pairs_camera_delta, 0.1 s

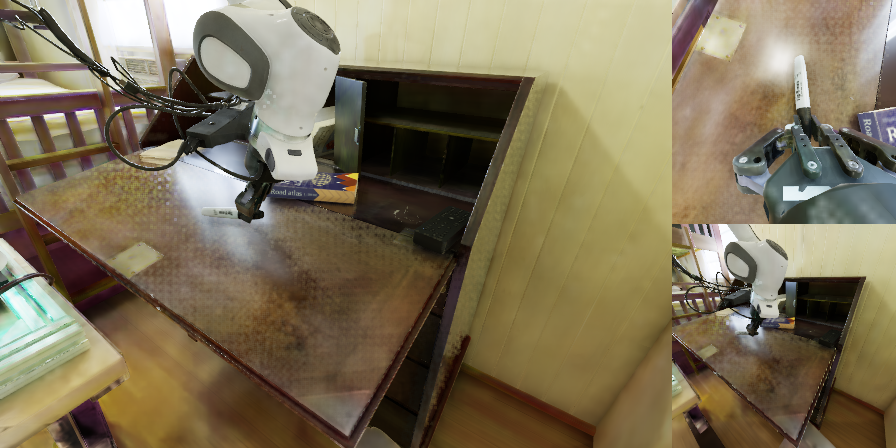R -162 -22 618, -40 62 67, 29 -61 74, 20. Camera 289, 2 -88 -48

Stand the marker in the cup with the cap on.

position x=+0 y=-103 z=-15 rotation rx=+4.7 ry=-1.7 rz=-13.3 grip=-20
